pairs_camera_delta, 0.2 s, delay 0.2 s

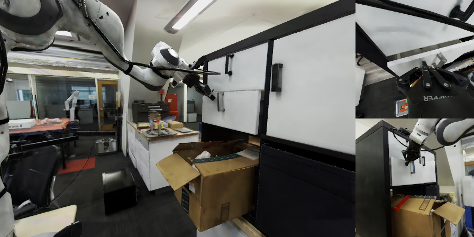R 169 -102 724, 77 60 22, 17 14 -98, 0. Camera 533, 0 -99 -14

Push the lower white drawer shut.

position x=+22 y=-5 z=+11 rotation rx=+0.0 ry=+0.2 rz=-0.5 grip=+1
